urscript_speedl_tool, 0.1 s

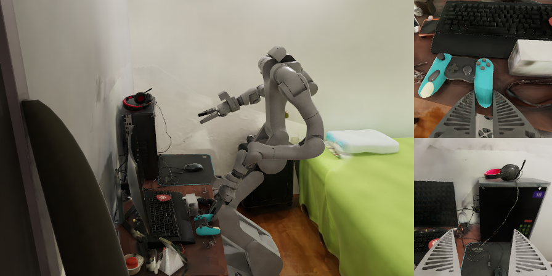R -37 627 2056, -92 39 -8, -10 -3 99, 119. L 25 983 1561, -48 87 -15, -28 1 96, 34. Camera 1007, 0 34 94, 100 0 0

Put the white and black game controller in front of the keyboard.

speedl(in_tool([0.000, 0.000, 0.000, 0.00, 0.00, 0.00]), a=5) # right
rq_move(2) # right
speedl(in_tool([0.002, 0.002, -0.005, 0.00, 0.00, 0.00]), a=5) # left
rq_move(255) # left
